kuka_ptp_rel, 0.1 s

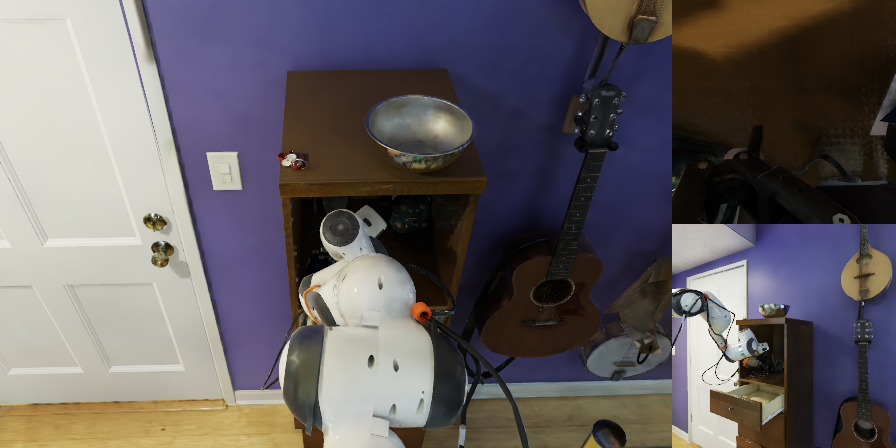R joints -22 14 20 -120 -34 167 28, 710 -17 253, 59 -8 -81, 4 100 -7, 87. Camera -207 2 1199, 74 2 -68, 3 -100 0

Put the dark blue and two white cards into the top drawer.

PTP_REL {A1 0.95, A2 1.53, A3 -0.55, A4 2.00, A5 -0.21, A6 -0.42, A7 0.62}
GRIP(86.8)
